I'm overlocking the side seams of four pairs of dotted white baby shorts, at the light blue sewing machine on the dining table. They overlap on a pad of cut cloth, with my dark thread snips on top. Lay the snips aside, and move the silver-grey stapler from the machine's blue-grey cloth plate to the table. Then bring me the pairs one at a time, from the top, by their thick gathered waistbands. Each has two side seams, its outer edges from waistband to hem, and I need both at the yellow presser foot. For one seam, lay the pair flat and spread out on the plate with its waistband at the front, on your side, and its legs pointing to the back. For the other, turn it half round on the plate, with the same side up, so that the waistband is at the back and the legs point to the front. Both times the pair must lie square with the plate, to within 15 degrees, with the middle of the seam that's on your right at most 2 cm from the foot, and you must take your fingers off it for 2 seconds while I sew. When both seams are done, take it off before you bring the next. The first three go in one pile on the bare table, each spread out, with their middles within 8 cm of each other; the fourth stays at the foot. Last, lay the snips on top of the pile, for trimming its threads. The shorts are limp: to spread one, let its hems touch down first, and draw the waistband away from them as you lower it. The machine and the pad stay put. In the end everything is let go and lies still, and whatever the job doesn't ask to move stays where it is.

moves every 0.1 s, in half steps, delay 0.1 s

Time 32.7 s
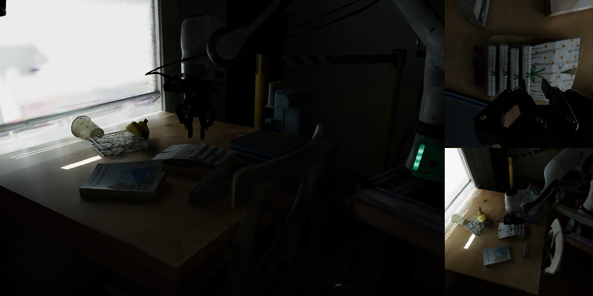C519 R482589527497600501405497531036e590470519

R507506506498496494500
R507506506498496494500
R507504506498496494500
R503502503
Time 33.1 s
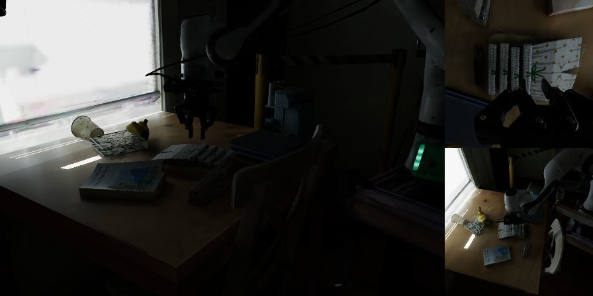C519 R482589527499600501405499530036e590470519

hold
hold
R500500496
hold
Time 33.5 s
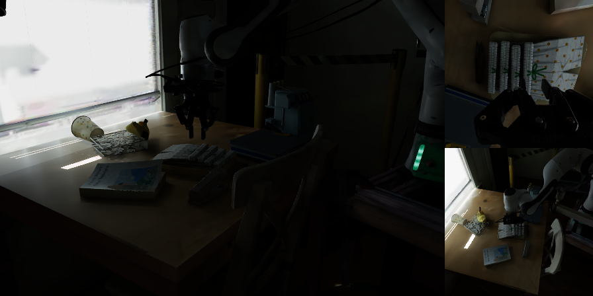C519 R482589528500600500404500529036e589471520

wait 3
R504514494
R504526490
R505528487
R504532488501502502500
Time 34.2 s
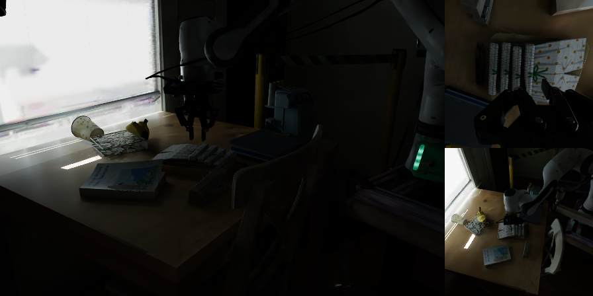C519 R483591527501600499404501529036e589471520

R500530489
R498528490503504503500
R497524493504504505500
R495522493504504505500
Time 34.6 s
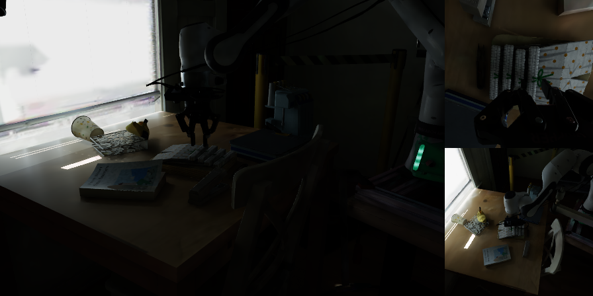C519 R484595526503600498404503528036e588473520

R494520496505504507500
R493520499505504507500
R494522500505504507500
R496518500504504505500
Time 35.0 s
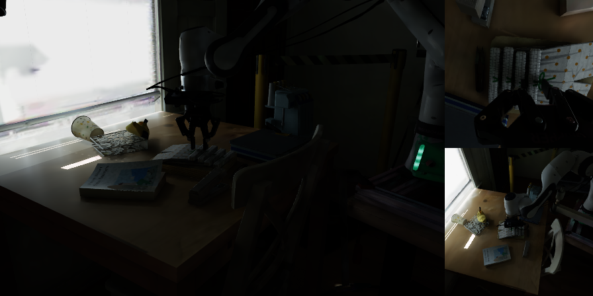C519 R484597525502600498404503529036e587474520

R496512502506504504500
R494506502507504506500
R493504503507502506500
R494502502507502506500
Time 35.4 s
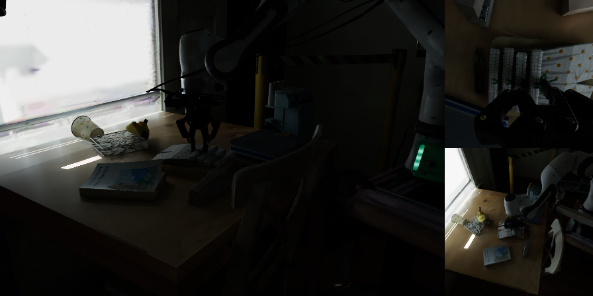C519 R484599525502600497404503529036e586475520

R494504502507502506500
R497504503506502504500
R502504504
R505504502
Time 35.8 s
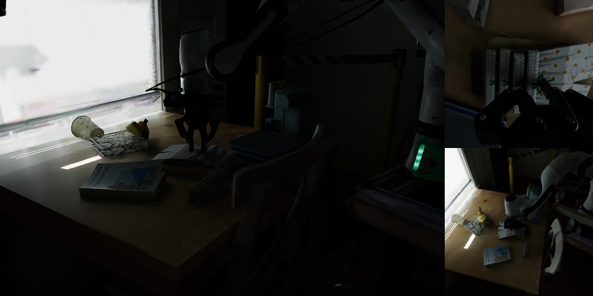C519 R482599525500600499405500530036e586475520

R509504501
R511504500
R511504500
R511504500
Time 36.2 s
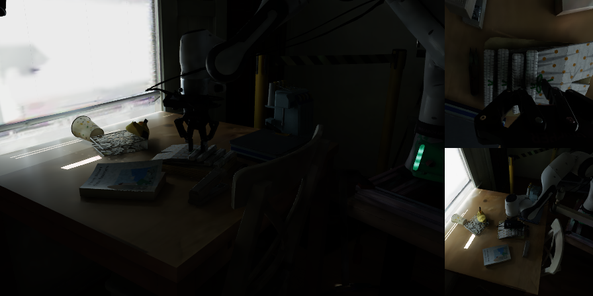C519 R482599525499600500405499530036e586475519

R511504500499500498464
R511504500499500498464
R511504500499500498468
R509500501499500498478
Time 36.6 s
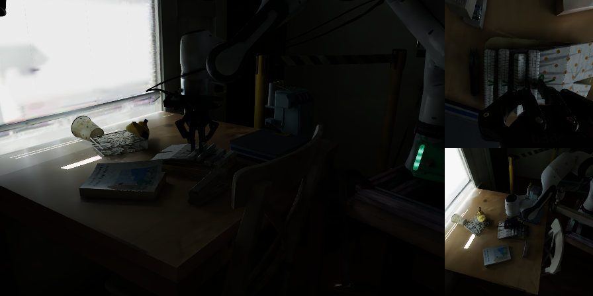C519 R482599525499600500405499530021e586475519

R505498502499500498482
R505498502499500498482
R505498502499500498482
R505498502
R505498502
R505498502
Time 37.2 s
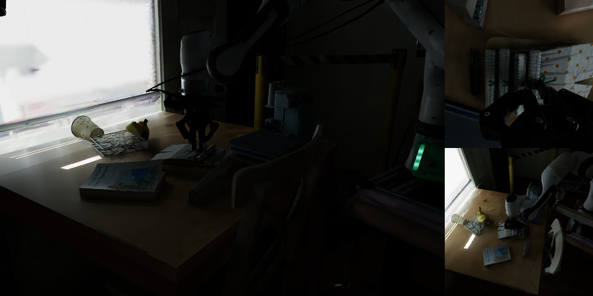C519 R483599525500600500405500530019e586475519

R505498502
R504498500
R503498501
hold
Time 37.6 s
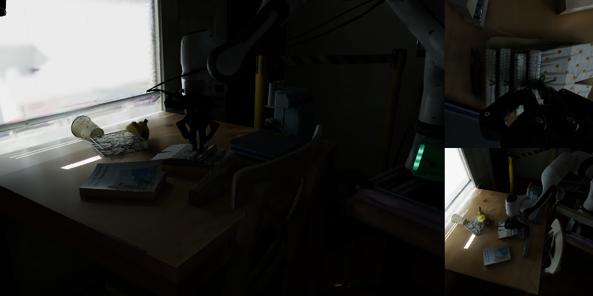C519 R483599525500600500405500530019e586474519

hold
hold
hold
hold
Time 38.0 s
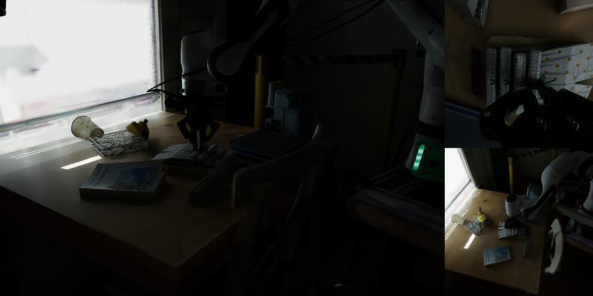C519 R483599525500600500405500530019e586474519

hold
hold
hold
R491474499
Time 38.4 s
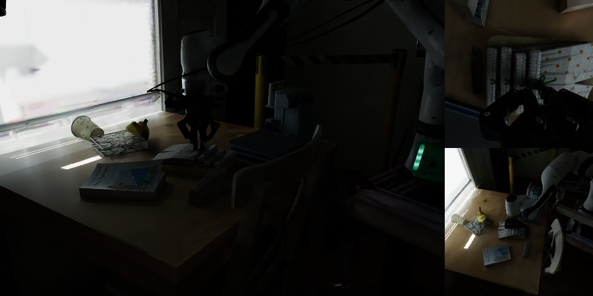C519 R484599525500600500405500530019e587474519

R487448501
R476404504501504502490
R464366506499506503490
R461342510499510503490
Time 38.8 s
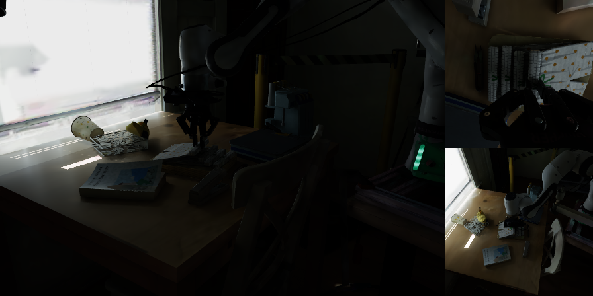C519 R483593526502600500405501531019e588472519

R462332512499514503490
R494352526500518504490
R524376542500522504490
R553422549499524503490
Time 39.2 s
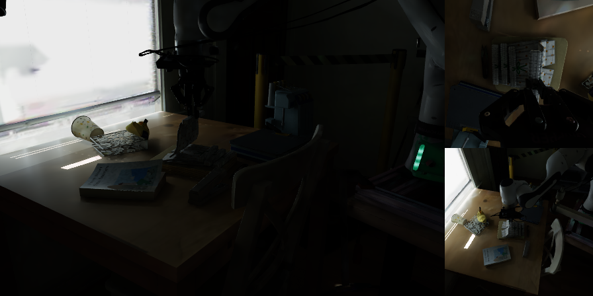C519 R480570529501600501407501536019e593466518

R572458554499522503490
R584480552499522503490
R566492533501516502490
R561494533502516506490
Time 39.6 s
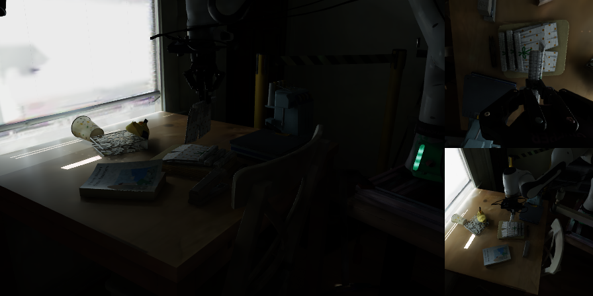C519 R490563538503600499411503545019e601459519

R560492534503516507490
R567492541502518510490
R551490535502516510490
R553490543502516510490
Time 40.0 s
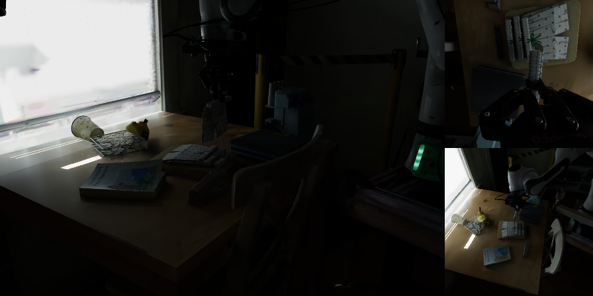C519 R501564543504600499414504550019e607454519

R550492548502516510490
R554494558502518510490
R538494549502514510490
R538498554502514510490
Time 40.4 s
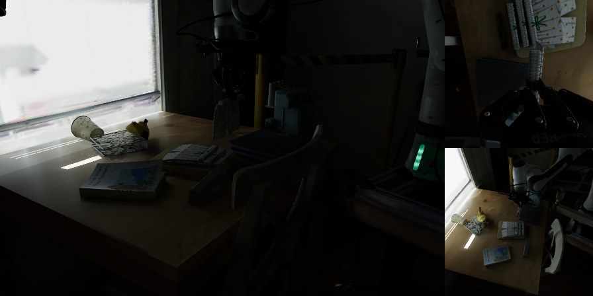C519 R510564550504600499418504557019e613451519

R538500556502512510490
R541502561502512510490
R554508540502510510490
R563514515504508509490
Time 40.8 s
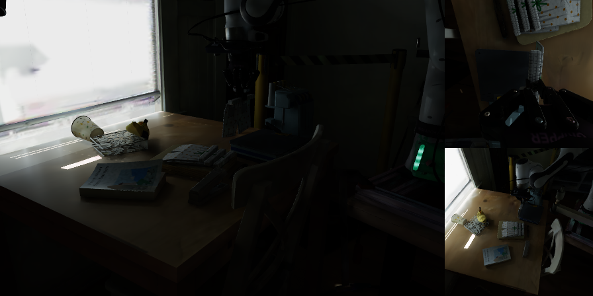C519 R519565558505600499422504563019e617449520

R550510496504506509490
R552512478505504511490
R553514467505502511490
R547512472505502511490
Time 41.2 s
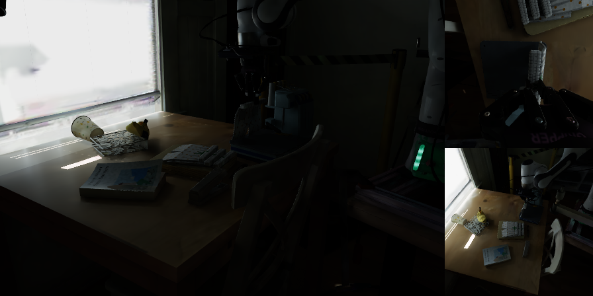C519 R528569558505600499424505565019e622446518

R545524468505502511490
R543534467503502512490
R538540467503502512490
R536550466504502509490
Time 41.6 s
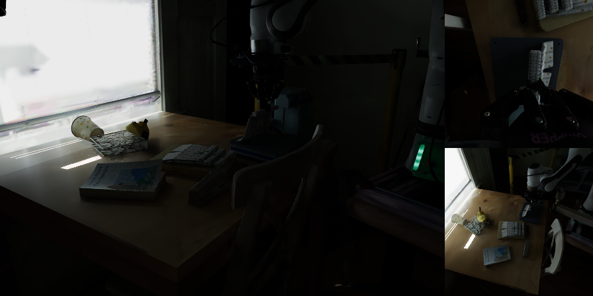C519 R538575553504600499424504565019e626444515

R531554465504502509490
R527556467504502509490
R523554471505502511490
R514550477505502511490
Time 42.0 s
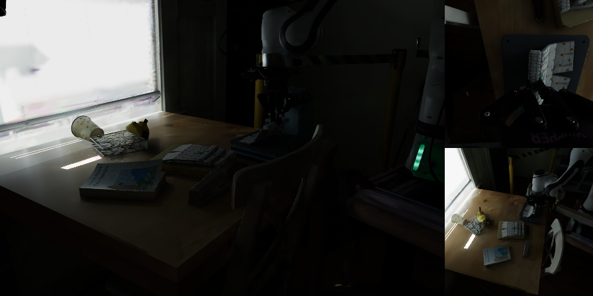C519 R546585548504600498424505565019e627443514

R508544482504502509490
R495532487504502509490
R489526494504502509490
R483524496506502508490
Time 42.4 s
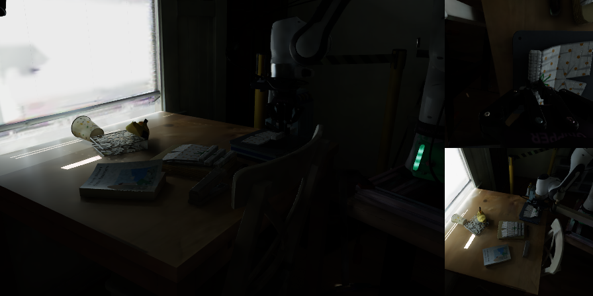C519 R552591545504600498424504565019e627444515

R484522498506502508490
R483520501505502507490
R480514504505502507490
R482512508505502507490
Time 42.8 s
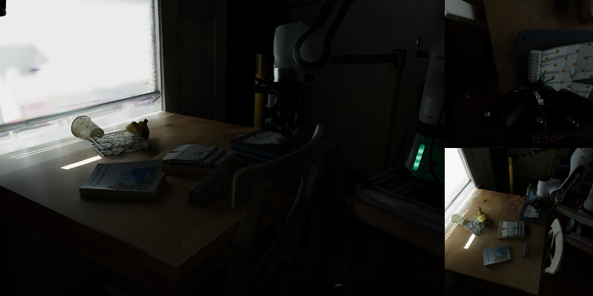C519 R554594543503600498424504565019e626444515

R485512511505502507490
R490512513505502507490
R492512512505502507490
R491510515505502507490
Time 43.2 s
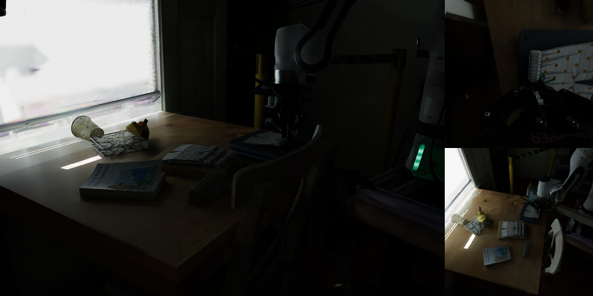C519 R554595543503600498424503565019e625444515

R491508515505502507490
R489506515504502505490
R489506515504502505490
R489504515504502505490
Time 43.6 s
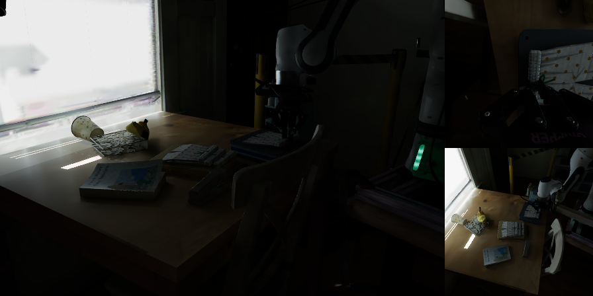C519 R554596543502600498424503565019e625444515

R489504515504502505490
R489504515504502505490
R488502514
R492502512
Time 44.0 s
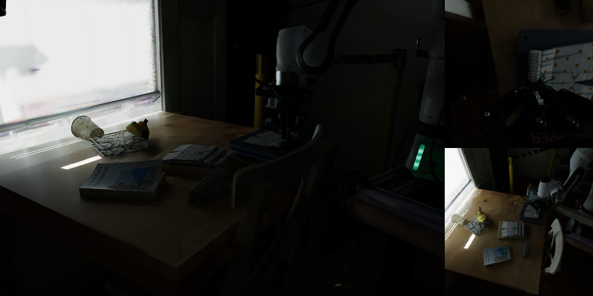C519 R554596543501600499424501565019e625444516

R495500509
R495498509
R495498509
R495498509
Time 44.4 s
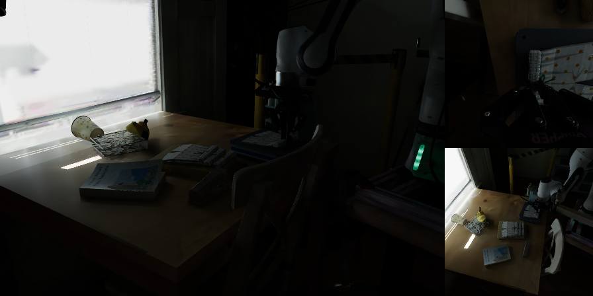C519 R554597544500600500424500565019e624445516

R496498506
R496496506500502500520
R496496506500502500520
R496496506500500500519
R493494499500498500511
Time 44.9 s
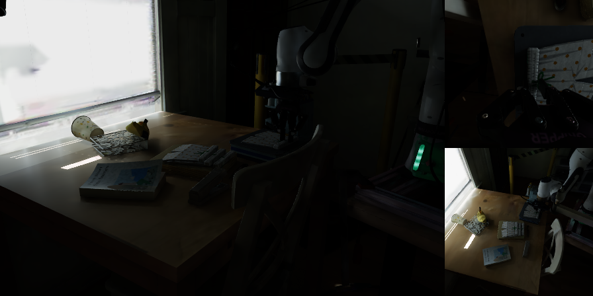C519 R554597545500600500425500567032e624445516

R491480495
R493464494
R509454507
R529446518
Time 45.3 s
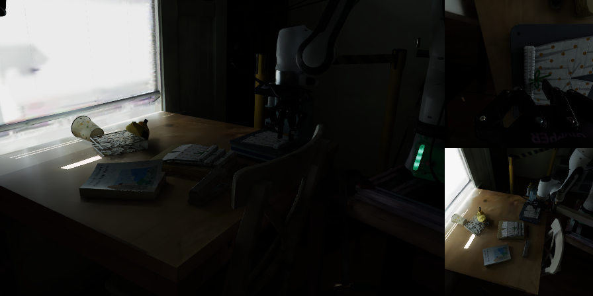C519 R553596546499600501426499567038e625444516

R536450520
R537460517
R536470509
R533478501
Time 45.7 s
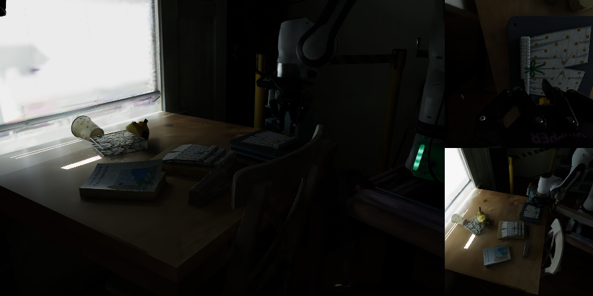C519 R555591551499600502425498567038e629443515

R532480498
R526484496
R523484493
R520486490
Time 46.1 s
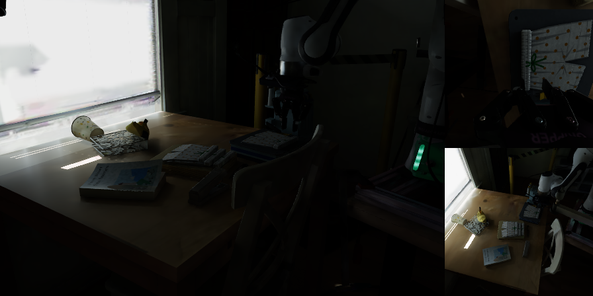C519 R557590552499600502425498567038e631442514

R517486489
R517488489
R515488489
R513488490
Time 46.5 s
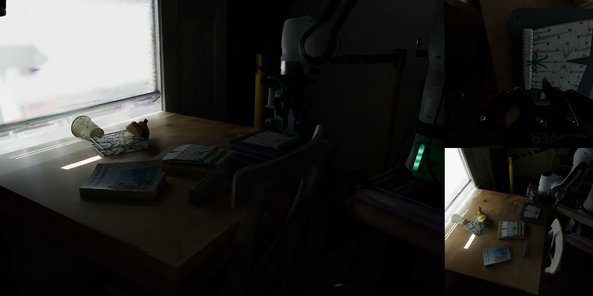C519 R558589552500600501425499566038e632442514

R508490492
R504494494
R501498497
hold
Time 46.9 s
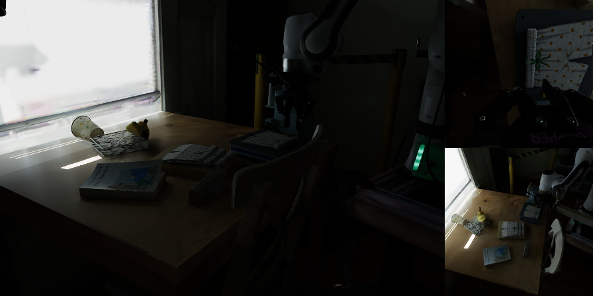C519 R560588551500600500425500566038e634441512

R498504501
R498504501
R496504502
R496504502
R496504502
R496504502
R496504502
R496504502
R496504502
R496504502
R496502502
R496502502
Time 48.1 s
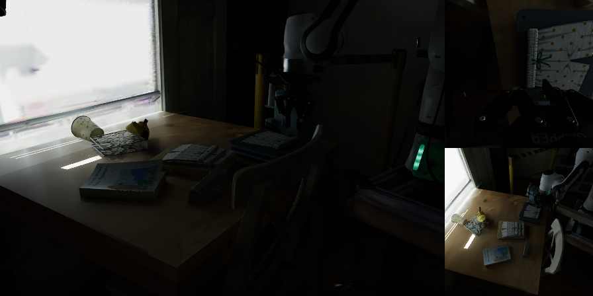C519 R560588551500600500424500566038e634441512

R496500502
R496500502
hold
hold
